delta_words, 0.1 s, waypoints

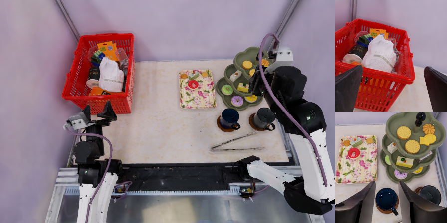R 302 537 431, 5 32 95, 100 0 -5, 33. L -297 608 375, -15 -31 94, 97 -25 8, 86. Camera 954, -3 87 49, 100 4 0

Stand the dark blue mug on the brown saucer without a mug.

R down 2 tipaway 0 open 1 L right 0 tipaway 0
